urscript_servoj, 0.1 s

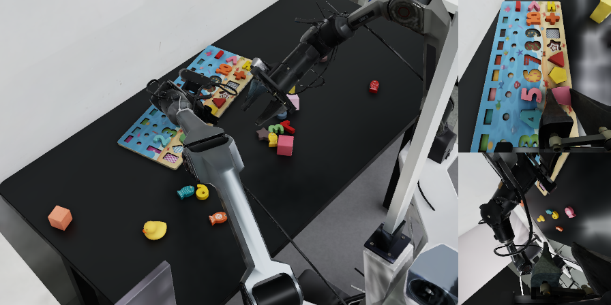R joints 11 104 -52 84 58 -11, 321 -51 147, 11 89 -44, -58 -30 -76, 44. L joints -25 152 -131 -37 54 71, 491 -56 25, 11 -59 -80, -98 -18 0, 32. Camera -267 723 1117, 43 -50 -75, -77 -64 -1
servoj([0.1852, 1.8067, -0.9113, 1.4620, 1.0184, -0.1890]) # right
rq_move(144) # right
servoj([-0.4405, 2.6455, -2.2830, -0.6521, 0.9405, 1.2336]) # left
rq_move(175) # left

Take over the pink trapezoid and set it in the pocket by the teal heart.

rq_move(143) # right
servoj([-0.4411, 2.6637, -2.2959, -0.6490, 0.9481, 1.2283]) # left
rq_move(255) # left
